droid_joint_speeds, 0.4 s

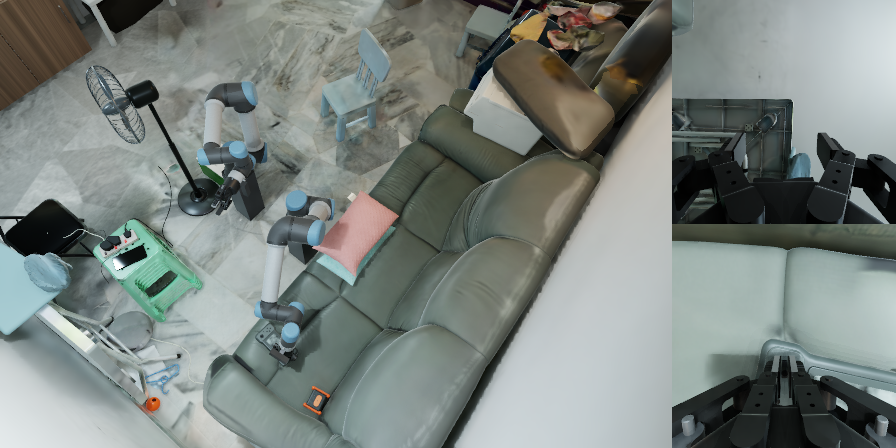R joints -330 -47 79 -137 -100 19, -628 -717 517, -29 3 -96, -16 98 8, 6. L joints -314 -97 92 6 120 90, -376 -149 992, -96 -27 0, 0 0 100, 63. Camera -780 -1187 2771, 34 29 -89, 64 -77 0

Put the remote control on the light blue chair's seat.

[-0.05, -0.12, 0.20, -0.10, 0.02, 0.01, 1.00, 0.00, 0.00, 0.00, 0.00, 0.00, 0.00, 0.25]
